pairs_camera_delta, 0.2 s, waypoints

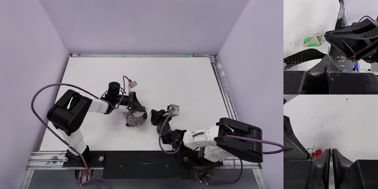R 69 91 814, -18 -74 65, 86 20 46, 3. L 8 82 814, 98 14 15, 17 -14 -98, 1. Camera 854, 0 -52 -86

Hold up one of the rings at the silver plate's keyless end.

R: position x=+0 y=-4 z=-3 rotation rx=+0.6 ry=-0.1 rz=+0.9 grip=-3 | L: position x=-1 y=+0 z=+2 rotation rx=+0.2 ry=+0.1 rz=-0.1 grip=-1
